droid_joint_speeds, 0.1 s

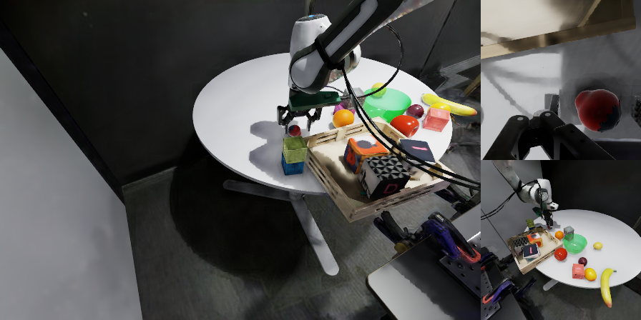R joints 7 48 4 -97 -4 144 33, 652 126 30, -1 1 -100, 33 94 1, 74. Camera 144 540 546, 66 -25 -71, -43 -90 -8

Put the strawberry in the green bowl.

[0.01, 0.00, -0.01, -0.01, 0.01, 0.01, 0.00, 0.15]
